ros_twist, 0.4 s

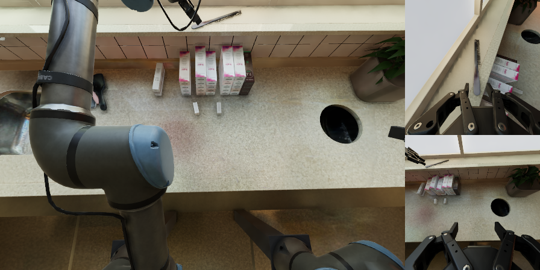R 374 -370 439, 52 1 -86, -1 -100 -2, 88. L 883 47 279, 21 -48 -85, -92 -40 0, 48. Camera 289 40 728, 28 -2 -96, -2 -100 1

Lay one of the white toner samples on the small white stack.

right_twist: {linear: {x: 0.000, y: 0.000, z: 0.000}, angular: {x: 0.00, y: 0.00, z: 0.00}}
right_gripper: {position: 0.088}
left_twist: {linear: {x: -0.072, y: -0.064, z: -0.022}, angular: {x: 0.30, y: -0.26, z: -0.52}}
left_gripper: {position: 0.047}
